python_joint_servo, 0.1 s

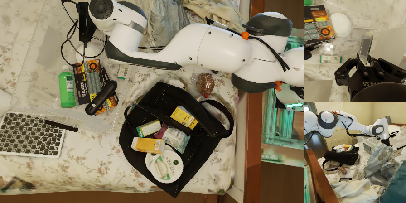R joints 12 74 -38 -50 26 123 160, 824 -132 131, 14 -25 -96, 13 -96 27, 33. Camera 582 269 1038, 2 -13 -99, -99 -16 0
arm.servo_j([0.214, 1.285, -0.658, -0.865, 0.453, 2.148, 2.795])
arm.gripper.move(0.033)

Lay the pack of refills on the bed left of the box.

arm.servo_j([0.225, 1.262, -0.659, -0.906, 0.452, 2.138, 2.792])
arm.gripper.move(0.000)
